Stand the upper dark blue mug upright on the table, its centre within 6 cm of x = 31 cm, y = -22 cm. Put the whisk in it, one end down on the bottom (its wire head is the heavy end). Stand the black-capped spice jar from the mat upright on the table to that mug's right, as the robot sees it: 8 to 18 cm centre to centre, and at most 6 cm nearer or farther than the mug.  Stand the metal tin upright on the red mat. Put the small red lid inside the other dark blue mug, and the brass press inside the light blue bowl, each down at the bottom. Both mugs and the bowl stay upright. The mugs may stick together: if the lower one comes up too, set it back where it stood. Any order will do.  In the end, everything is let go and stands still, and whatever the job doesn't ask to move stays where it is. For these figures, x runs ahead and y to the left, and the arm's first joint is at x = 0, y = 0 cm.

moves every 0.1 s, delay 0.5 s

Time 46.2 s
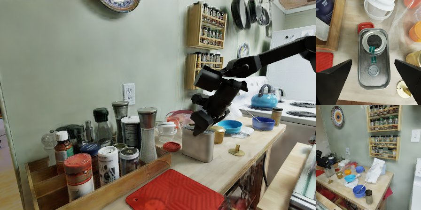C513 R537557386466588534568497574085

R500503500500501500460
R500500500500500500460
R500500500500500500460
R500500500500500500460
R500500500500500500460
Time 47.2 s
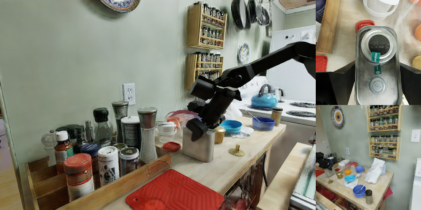C513 R535563389467588534568497573057

R515461475
R511471481
R508478486
R504489494
R502496498
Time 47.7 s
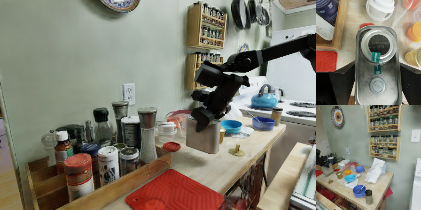C513 R539548381467588534568497574057

hold
hold
hold
hold
R496501497500498500490
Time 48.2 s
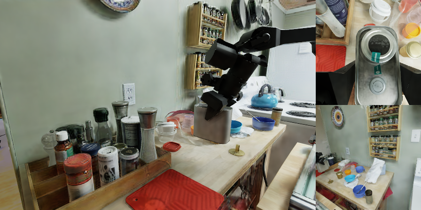C513 R542539375467588534568497574057

R487504489499492499490
R475508479499485499490
R465512469498477498490
R458516461498472498490
R456518455499468499490
R457522452500466500490
R460522451500467501490
R465521453499469502490
R472519459500473503490
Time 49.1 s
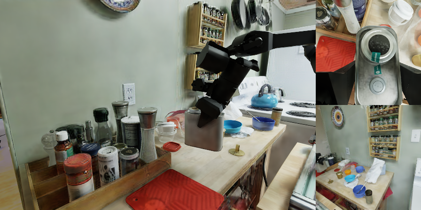C513 R531543366462589524549498587057

R480516468500479503490
R489510480500487502490
R496503491500495501490
hold
hold
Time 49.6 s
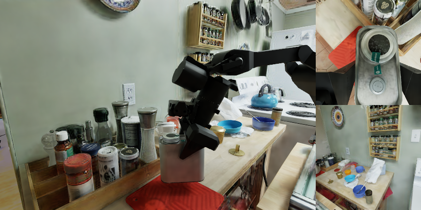C513 R512555343456590499496499600057

hold
hold
hold
hold
R500505500
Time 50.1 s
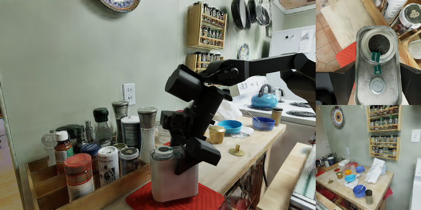C513 R508558336455589491480500598057

R500510501
R500512501
R500511500
R500505500
R500503500
R501503500500500499531
R501501500500500499531
R500502500500500499529
R500502500500500500508
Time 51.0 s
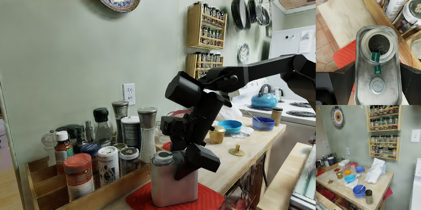C513 R508562336454588491480499598057

R500502501
hold
hold
hold
hold
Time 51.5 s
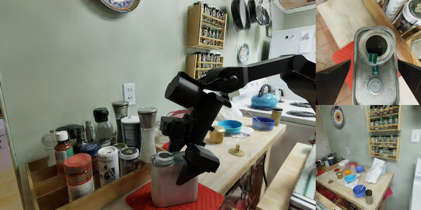C513 R508562336454589491480499598088

R505490501
R510484502
R516472504
R520464505
R516459503500500502500
R509458501499500504500
R503466501499500505500
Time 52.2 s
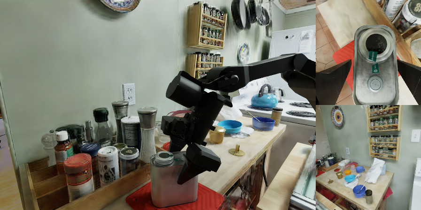C513 R509561336454588491480499598086

R501475500499500505500
R500489500
R500497499
hold
hold
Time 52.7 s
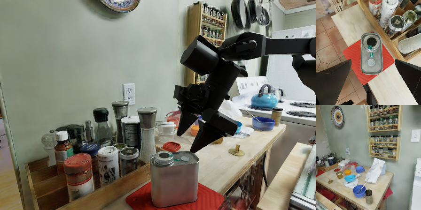C513 R515542338451587491480499598086

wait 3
R496508514500506499500
R488525550500520498500
R484545593500536498500
R491559624500548498500
R506561628500550499500
R518552611500544500500
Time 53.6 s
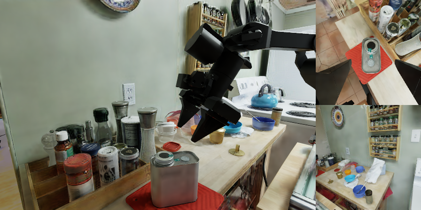C513 R515538338448585490481499598086

R518533571501529501500
R510513529501512501500
R501500504
R500498500
hold
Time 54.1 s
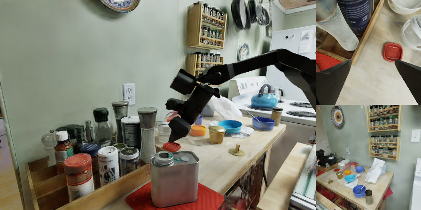C513 R514562388456586525547498588086

hold
hold
hold
hold
hold
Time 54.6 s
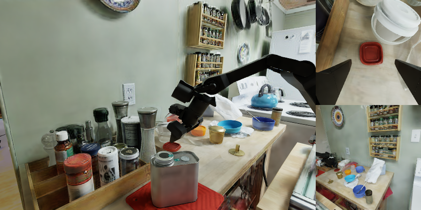C513 R518568400460585534562498579086

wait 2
R497505502
R494510503
R492513504
R495509503
R495507504500500500495
R494510504499500500495
R492512505
R494510503
R495509504
R494510504
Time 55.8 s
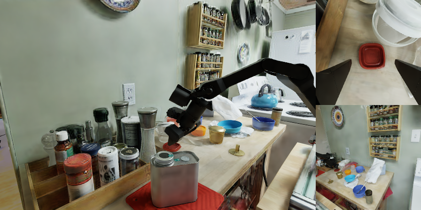C513 R516572402461586534562498579084

R495508503
R497504501
R499502500
R499502501
R499502501
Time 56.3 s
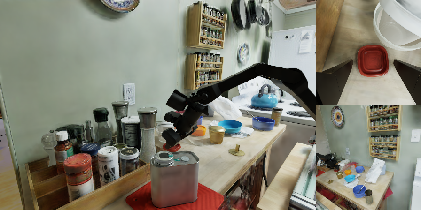C513 R513577403461586533562498579081

R499502501
R499501500500500500495
R499501500500500500495
R499501501500500500492
R500501501500500500492
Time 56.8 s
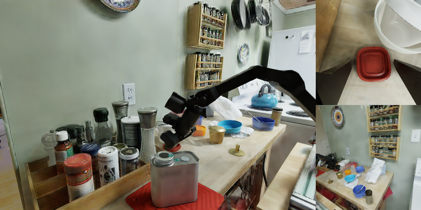C513 R512579404461586533562498579081

R500501500500500500492
R501501500500500500492
R500501500500500500495
R500501499500499500495
R504491497500500500506
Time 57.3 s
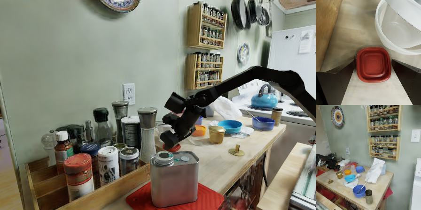C513 R512579404460586533562498579070

R510483494
R521472496
R530466500
R537464507
R540465509
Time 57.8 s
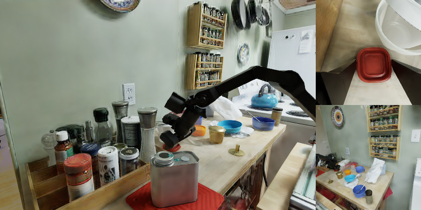C513 R512579404460586533561498579067

R540465510
R540466510
R540465510
R541466510
R539467510
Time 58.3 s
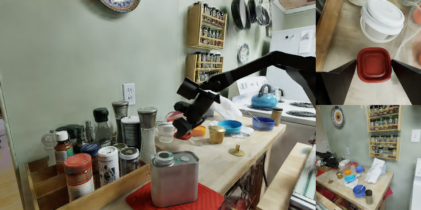C513 R525564404461586533562498579067

R536469509
R527477506
R519484504
R509492501
R503497500
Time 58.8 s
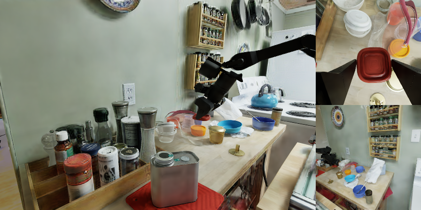C513 R547545410460586533562499579067

hold
hold
R498500504
R491501517
R482502534500498500500
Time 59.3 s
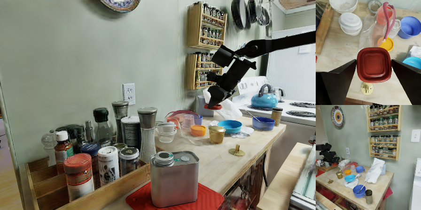C513 R555538412460586533562499578067

R477505551
R478510566500497500500
R482517577500497500500
R488522583501496501500
R497526583501497502500
R505527578501497502500
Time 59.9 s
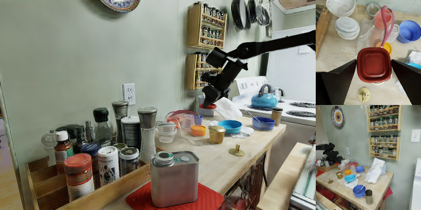C513 R551539421460586532561499579067

R510526568502497502500
R512521552502498502500
R508513531
R502504511
R499499502
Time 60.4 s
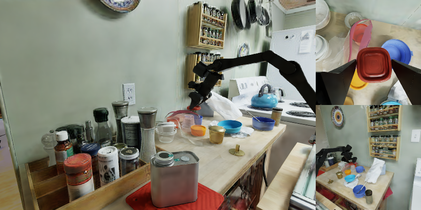C513 R546551460458586529557500582067

hold
hold
hold
hold
hold
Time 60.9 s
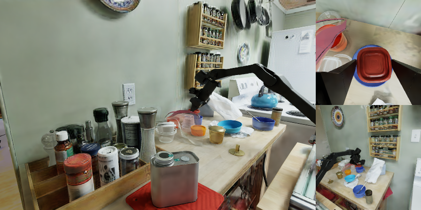C513 R551560478456585529555500583067

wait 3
R500505500
R500512500499500499500
R499515500498500498500
R499514500
R500515499
R501516500499500499500
R501510500
R500509500
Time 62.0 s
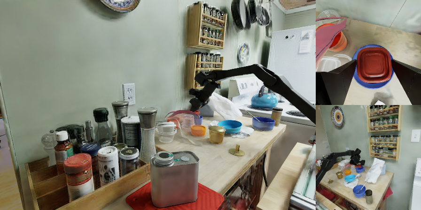C513 R550563478456585528555501583067

R500512499
R500509500
R501506499
hold
R500500500500500499514
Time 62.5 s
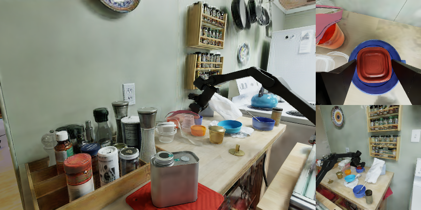C513 R550568478457586527555501584067

R500501500500500499509
hold
hold
hold
hold
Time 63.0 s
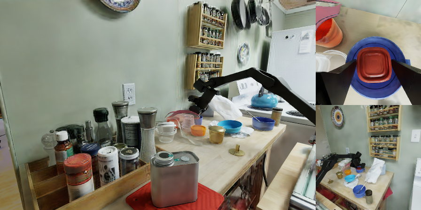C513 R550571478457586527555501584069

hold
hold
R502490498
R503481496
R507468492500500500495
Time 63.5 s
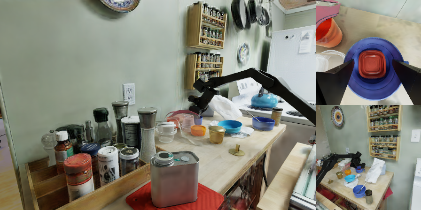C513 R550571478457586527555501583075

R510460489500500500495
R513460486500500500492
R514462484500500500492
R512472487500500500492
R509480490500499500494
R505491495500500500492
R501498498
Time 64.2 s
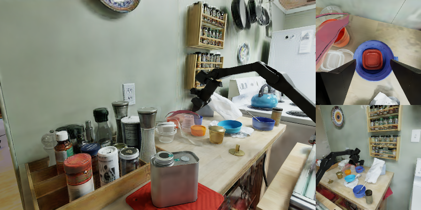C513 R553558474457586527555501583067

hold
hold
hold
hold
R500501497
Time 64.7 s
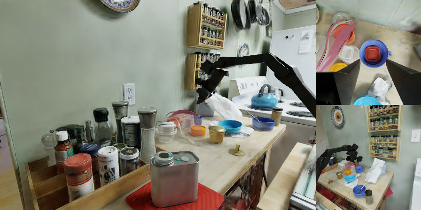C513 R557546470457586528555500584052

R497501488498500500500
R494502475497501499500
R493503463496501497500
R493504451495501497500
R495507443494502496500
R500510436494503495500
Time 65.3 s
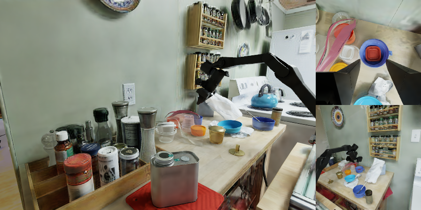C513 R557547469458586527555501584050

R505512433494503495500
R512514431495502494500
R518515432496503494500
R524517434496503494500
R528518440498503494500
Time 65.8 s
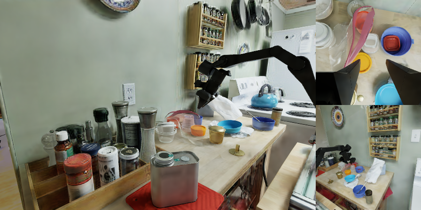C513 R554548446463590521557504582050

R531519447499502494500
R532519455499502495500
R530516463500502496500
R526515472500502497500
R520511480500501497500
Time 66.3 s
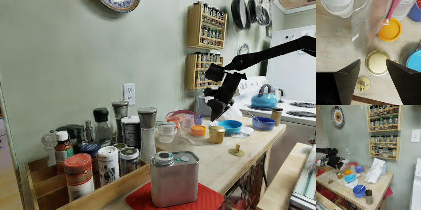C513 R561555412473595516561504579050

R512506489
R505502495
hold
hold
hold
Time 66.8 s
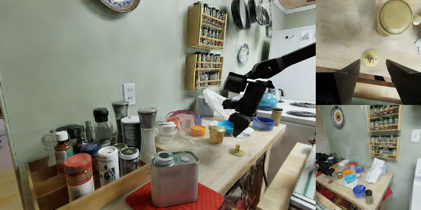C513 R576563392481597517564499577050

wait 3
R498506501501502500488
R498512501500503500488
R499516502500503500500
R499511501500502500505
R498510501500502500492
R498512501500502500495
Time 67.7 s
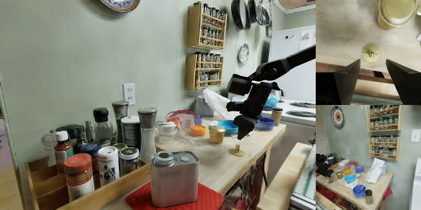C513 R578564391482597517564499577046

R498515502
R499512502
R498512502
R497513503
R498511502
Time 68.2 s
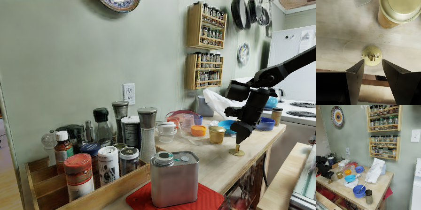C513 R577570391482597518567499574032

R500506501500500499469
R501502500500500499469
R500501500500500500484
R500500500500500500489
R501500500500500500489
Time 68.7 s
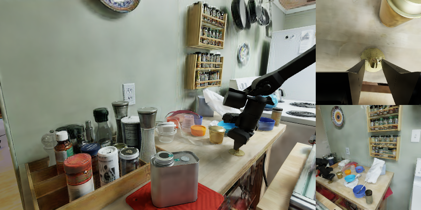C513 R576576393482597519568498573032

R500500501500501500489
R504489498
R507477497
R520468500
R533465504
R531472505
R524480503
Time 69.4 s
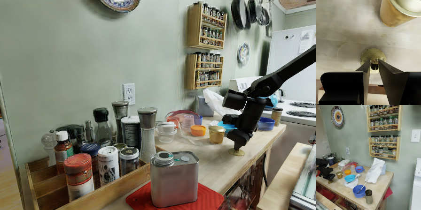C513 R576576393483597519568498573012

R511490502
R503497500
hold
hold
hold
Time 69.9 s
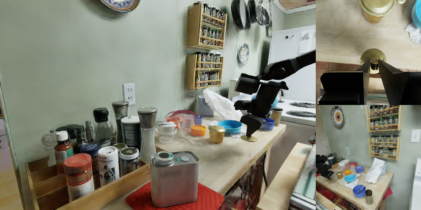C513 R587562393483597519569498573012

hold
R498499506500501500490
R493495523500506500490
R489492546500513501490
R490492566500518500490
R496495579500521500490
R504498585500521500490
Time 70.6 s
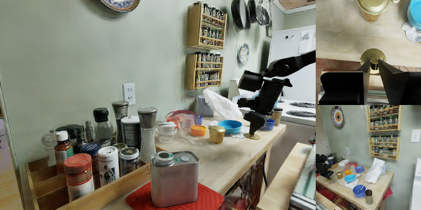C513 R589561394483597519569498573012

R513502581500519500490
R517503567500516500490
R514503542500510500490
R506501517500504500490
R500500503
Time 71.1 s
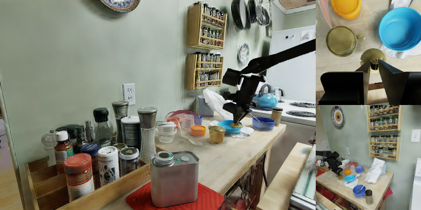C513 R586558422488597522586498552012

hold
hold
hold
hold
R500506500
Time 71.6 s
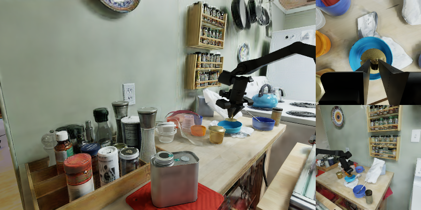C513 R592560446494597524594498534012

R499513499
R500515499
R500515499
R500515499
R499515499
R500510499
R500511499
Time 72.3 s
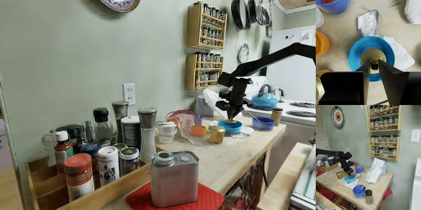C513 R592563445493597524594498534012

R500513499
R500511500
R500505500
hold
R501501499500500500516
